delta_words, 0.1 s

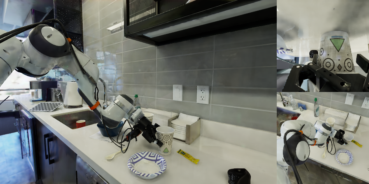R 133 310 633, 74 48 -46, 53 0 85, 83. Camera 359, 0 10 100, 100 0 0

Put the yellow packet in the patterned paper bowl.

R up 1 near 2 tipaway 0
